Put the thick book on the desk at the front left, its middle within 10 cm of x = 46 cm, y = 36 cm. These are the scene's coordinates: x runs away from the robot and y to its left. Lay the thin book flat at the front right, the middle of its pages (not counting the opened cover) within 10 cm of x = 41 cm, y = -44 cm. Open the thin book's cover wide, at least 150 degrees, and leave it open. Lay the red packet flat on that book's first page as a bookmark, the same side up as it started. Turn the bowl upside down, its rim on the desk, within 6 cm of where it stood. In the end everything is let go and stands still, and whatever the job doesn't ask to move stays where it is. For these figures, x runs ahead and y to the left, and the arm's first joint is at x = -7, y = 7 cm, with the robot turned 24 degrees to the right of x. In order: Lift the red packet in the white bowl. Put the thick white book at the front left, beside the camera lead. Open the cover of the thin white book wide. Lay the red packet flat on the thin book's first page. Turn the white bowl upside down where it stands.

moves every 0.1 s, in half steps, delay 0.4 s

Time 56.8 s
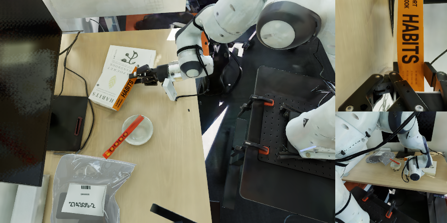C567 R460714382403526498474403501043e569593355

R520528517504506499508
R519528512504506499500
R515524507504502499500
R508516500
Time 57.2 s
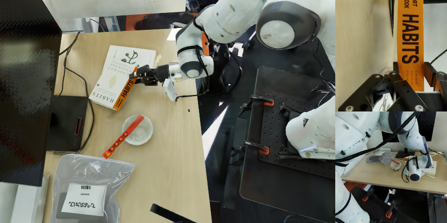C567 R460714382403525499475403501049e569593355

R502506499
hold
R497496497
R497496497
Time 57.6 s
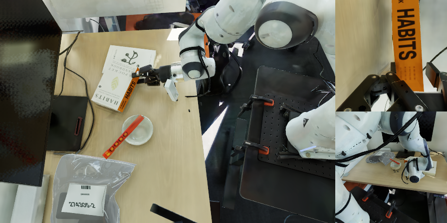C567 R463718384403526501474403501051e569594356

R497496497
R492502498501500496506
R486508498500500492506
R482514499501500490511
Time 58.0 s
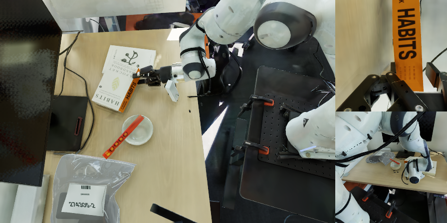C567 R463719384403526501474403500051e569595356

R480520498500500485506
R482518499500500487505
R482520499498500487506
R481522501497502489506
R480524502495502488505
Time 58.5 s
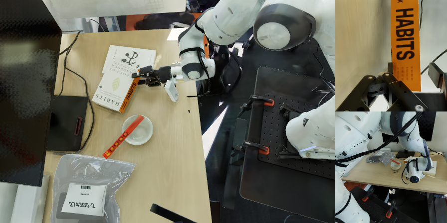C567 R462719384404527501473404499064e568595355

R482526503495502488500
R482528503493502488500
R483526501493502488500
R483526501493502488500
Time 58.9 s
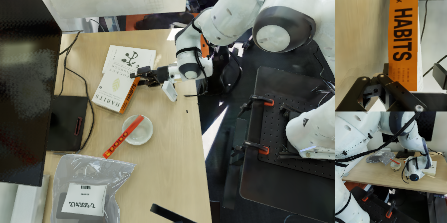C567 R460720383405531501469405497070e567595354

R485522500495502490500
R487520500494500492500
R489520501494500492500
R491520502494502492500
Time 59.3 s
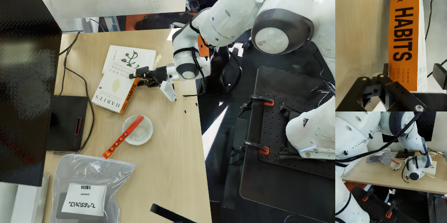C567 R459721384406534502466406498070e567596353

R494518500494500492500
R494518500496500493500
R496518501495500494500
R498516499
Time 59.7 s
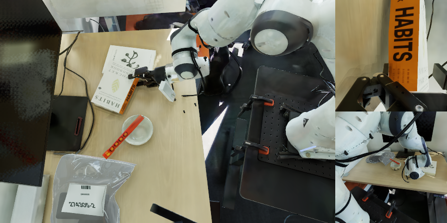C567 R458722384406535502465406498070e566596353

R502514499
R504512499
R506508500
R506502500
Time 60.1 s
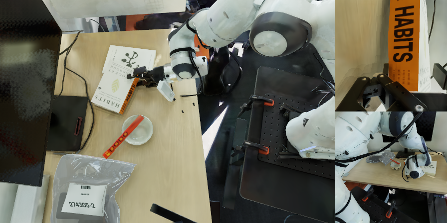C567 R457723384407537502463407500070e566597353

R504500499
R502498499
R502496499
R502496499
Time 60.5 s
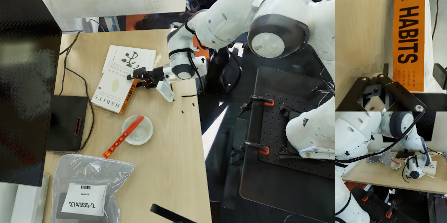C567 R457724384407538501462407500070e565598353

R502496499
R502496499
R502496499
R502496499
R502496499
R502496499
R502496499
R502496499
R502496499
R498496499
R492498500
R488498498
R484498499
R477500499
R473500498
R471502500
R471506500
R475508499
R477508499
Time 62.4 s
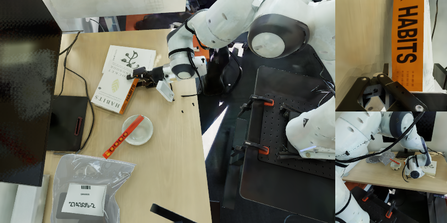C567 R456723384407537501463407500070e565598352

R479506500500500506500
R481502501499500510500
R484500499500500515500
R485498500501500519500
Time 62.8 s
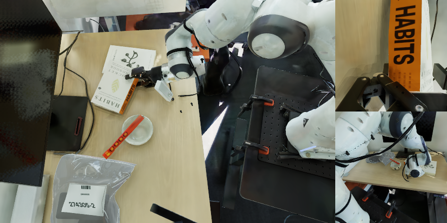C567 R455723384408538501462407500070e565599352

R491496503501500523494
R494492505501502523494
R498486506503502524485
R502478507504502522490
R500478506505502518460
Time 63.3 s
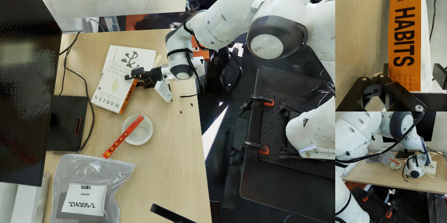C567 R455723383406534500466406501069e565600353

R498478506506502514460
R496480505505504512460
R496482505503504509460
R496482507503504509460
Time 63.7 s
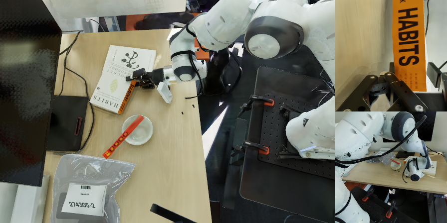C567 R455723383404528499472404502053e565601354

R496482507503504509490
R498484508503504509490
R500488508502504507460
R500492508501504504460
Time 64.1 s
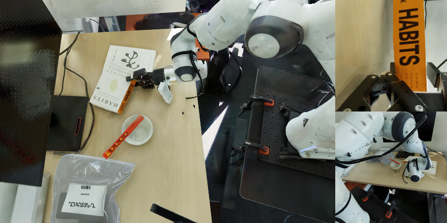C567 R455723383404526499474404501052e565602355

R500494508499504502460
R500496508
R502498509
R502498509
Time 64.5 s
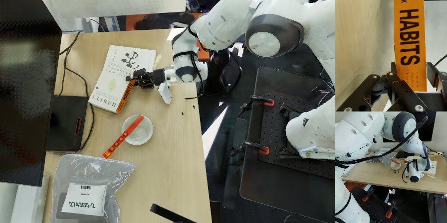C567 R455721383403523500477403499049e566602355

R502498507
R501500504
hold
hold
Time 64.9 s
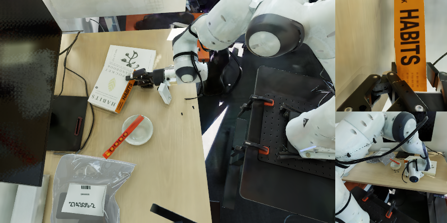C567 R455721383402522501478402500048e566602355

hold
R501486502
R499472502500500500490
R499460502499500502490
R501450498
R502446492499498504490
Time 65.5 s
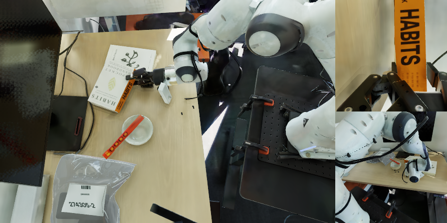C567 R455721384402522502478402500048e566601356

R500440487
R499450483
R496460478
R495468475497494503490
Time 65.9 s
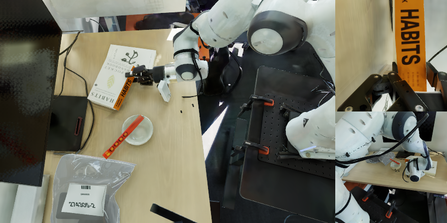C567 R455717386402521503479402499045e567599356

R494474473497494503490
R492476472497494503490
R491478476497494503490
R493482481
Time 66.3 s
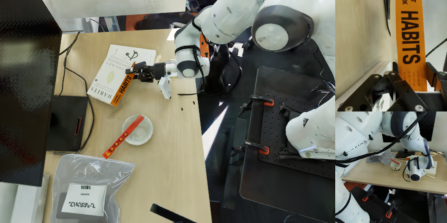C567 R456713387402520504480402499045e568596356

R497488489
R500496494
hold
hold
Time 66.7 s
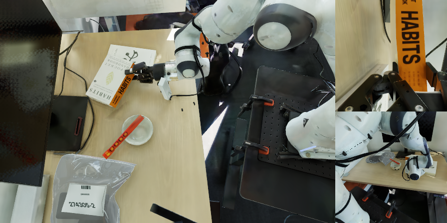C567 R455710384402519502481402501045e569595355

hold
hold
R499502504
R499504504
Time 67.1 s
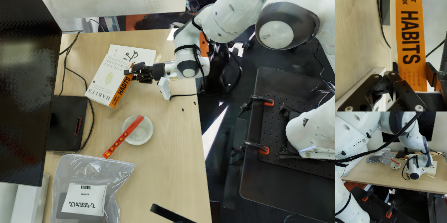C567 R455710383402519501481402500045e569594355

R499504502
R498504501
R498504499
R496504499
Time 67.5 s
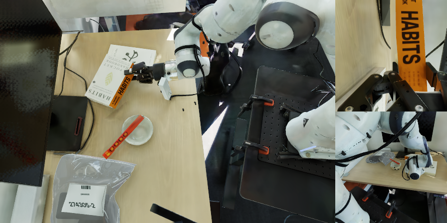C567 R455710384402519501481402500045e569594355

R496504499
R498504499
R498504501
R497502503
R497500503
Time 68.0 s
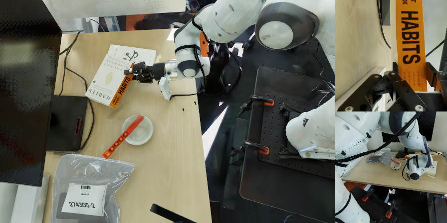C567 R455710384402519501481402500045e569594355

R497500503
R497500503
R505500506
R513500506
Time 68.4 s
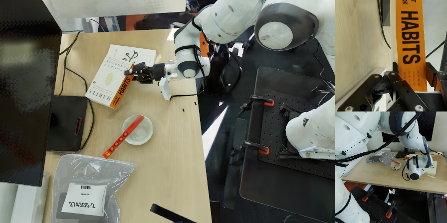C567 R455710384402519501481402500045e569594355

R527500508
R539500510
R559498512
R576496513499502502490
R593492516
R605486517501500502490
R584480511
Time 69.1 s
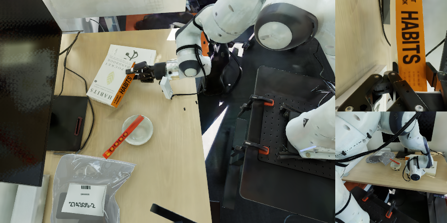C567 R459712386402519501481402500045e570594356

R587476510503500503490
R590472506503498503490
R584474500
R594476501503496503490
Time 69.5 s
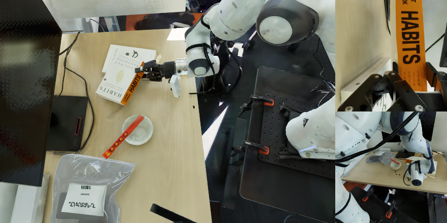C567 R470713390402518501482402501045e572593359

R601476504503496505490
R592476501505496506490
R597476498505494506490
R600476493505492506490
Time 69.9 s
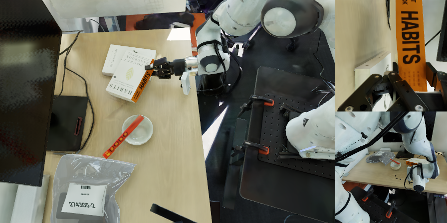C567 R481713392401516499484401501045e576591362

R583476488505492504490
R586476478505490504490
R590474467507486504490
R573474466507488504490
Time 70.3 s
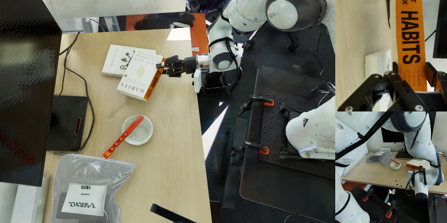C567 R492713393401514495486401502045e580590365

R575474454505484506490
R574474443505482506490
R562474446505484506490
R563474438505482504490
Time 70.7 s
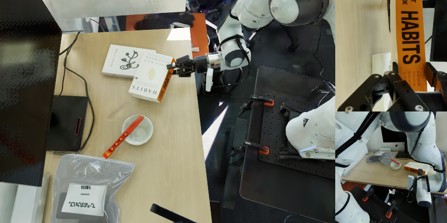C567 R504713390402513487487401501045e583589367

R561472429507478504490
R554472433506480506490
R552472426506478506490
R550472419505478506490
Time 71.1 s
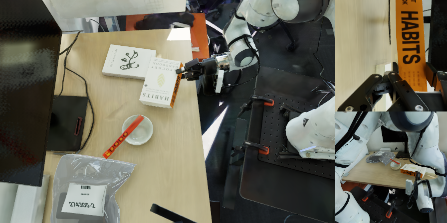C567 R511713383403512479487401500045e585589368

R545474426505480506490
R541474419505480506490
R539474412505478506490
R533474420506482506490
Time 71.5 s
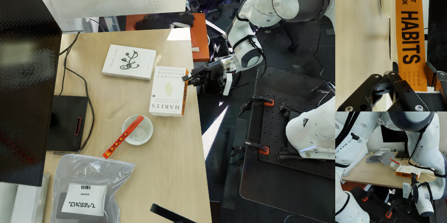C567 R519713372407512465488401499045e585588369

R529474413506480506490
R526474408506480506490
R521472418505482506490
R519472412505482506490
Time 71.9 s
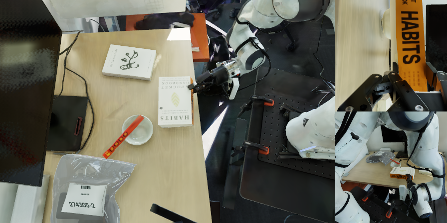C567 R523713361411511455489401498045e585588368

R516472405505480506490
R515472417505484506490
R511474409505484506490
R508476404505484506490
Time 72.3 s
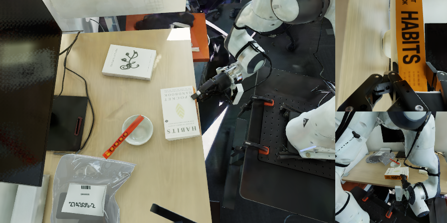C567 R525713351416511447489401497045e583587366

R509476417507486504490
R509480409507484504490
R508482404508482502490
R509482417508484502490
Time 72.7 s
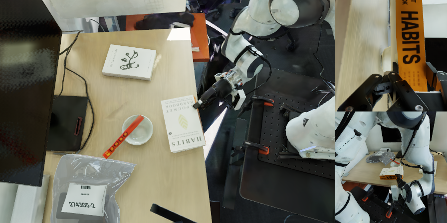C567 R526712338421509440491400497045e580587363

R509484409508484502490
R508486404508484502490
R509486417510486503490
R506488410510486501490
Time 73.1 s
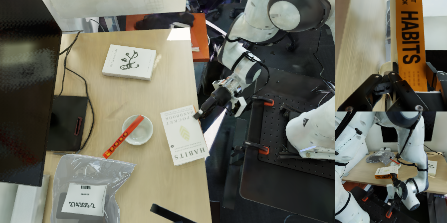C567 R526712327426509434491400497045e577586360

R503490407510486501490
R501490421510490501490
R499490414510490503490
R498492410510490503490
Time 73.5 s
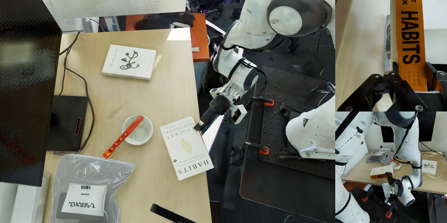C567 R526712316431509428492400496045e575586357

R500492423508492502490
R498494416508492500490
R496498411510490501490
R497498422510492501490
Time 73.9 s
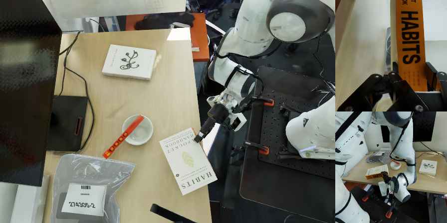C567 R525712304436509424492400494045e572586353

R495498415510490501490
R494500410510490501490
R494500425510492503490
R489502419510490503490
